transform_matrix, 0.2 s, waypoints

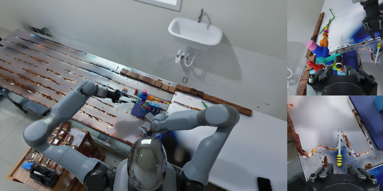R 351 -16 48, 14 18 -97, 75 -67 -1, 28. L 516 140 222, 18 -77 -62, -82 23 -52, 29. Camera -125 12 1229, 56 2 -83, 7 -100 2
right matrix: 0.651 0.746 0.138 0.351 0.725 -0.666 0.176 -0.016 0.223 -0.015 -0.975 0.048; gripper: 0.028
left matrix: -0.542 -0.821 0.180 0.516 -0.600 0.228 -0.767 0.140 0.588 -0.524 -0.616 0.222; gripper: 0.029

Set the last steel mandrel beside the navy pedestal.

right matrix: 0.651 0.745 0.145 0.353 0.722 -0.667 0.184 -0.016 0.234 -0.015 -0.972 0.048; gripper: 0.030
left matrix: -0.545 -0.819 0.178 0.516 -0.594 0.228 -0.771 0.140 0.591 -0.526 -0.611 0.222
